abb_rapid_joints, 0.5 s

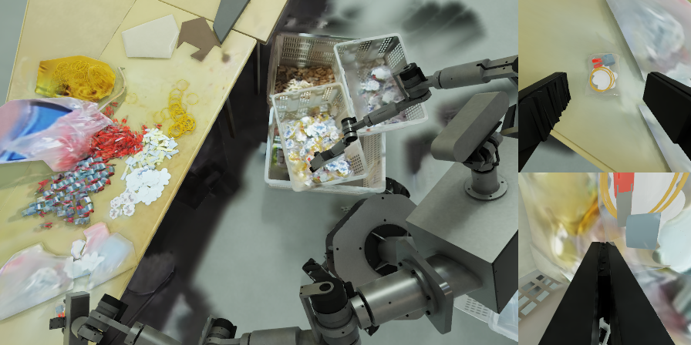R joints -12 79 20 -37 60 25 63, 302 -26 -359, 10 42 -90, -27 -86 -43, 0. L joints 17 20 -97 -48 -30 64 -36, 513 953 83, 43 49 -76, 75 -66 1, 71. Camera 264 393 1024, 15 -16 -98, -72 -70 0
T_ROB_R: MoveAbsJ [-12.0,78.6,20.3,-36.7,59.7,25.5,62.7], vmax, fine, tool0;
T_ROB_R: g_MoveTo 0.0;
T_ROB_L: MoveAbsJ [17.3,20.0,-97.2,-48.0,-29.6,64.1,-35.7], vmax, fine, tool0;
T_ROB_L: g_MoveTo 71.1;

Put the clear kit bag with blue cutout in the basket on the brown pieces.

T_ROB_R: MoveAbsJ [-9.8,76.5,16.5,-41.0,58.0,33.6,63.5], vmax, fine, tool0;
T_ROB_L: g_MoveTo 71.6;
